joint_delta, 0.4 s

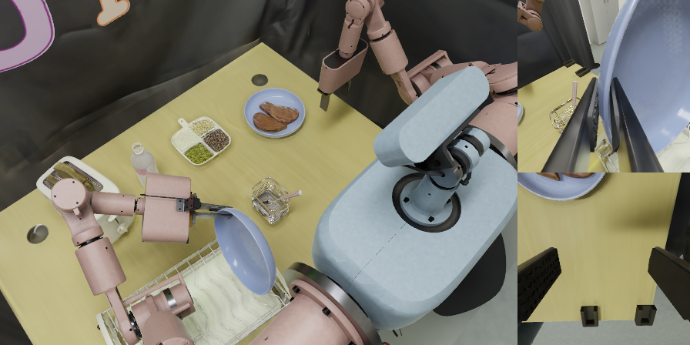R joints -54 66 90 -104 30 137 10, 428 -413 176, 2 0 -100, -2 -100 0, 82. L joints -126 -95 104 -80 -86 119 80, 323 107 276, -60 -74 -32, -73 66 -17, 8. Camera -32 347 1131, 38 -37 -85, -69 -72 0

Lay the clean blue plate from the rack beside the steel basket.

L474490526464484487438492
